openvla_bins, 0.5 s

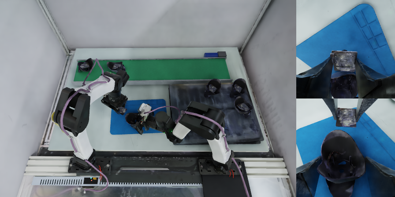R -61 107 999, -86 -27 44, 46 -78 42, 76. L -150 55 1014, -16 45 88, 51 -72 46, 39. Camera 950, -2 -50 -86

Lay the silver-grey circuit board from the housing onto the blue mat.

128 128 128 128 128 128 187 128 131 133 128 127 129 84
